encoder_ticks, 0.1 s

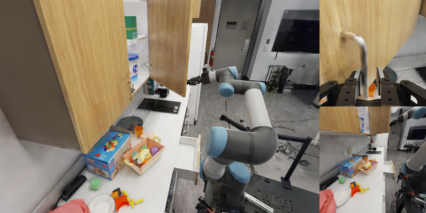R joints -272 -117 105 -99 -22 -67, 351 -334 775, 92 -17 -35, -18 -98 -1, 20. Camera 282 697 1168, 21 -84 -49, -97 -24 0
-1052,719,3238,925,1801,1281,20

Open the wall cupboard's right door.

-1076,736,3207,1023,1811,1189,20
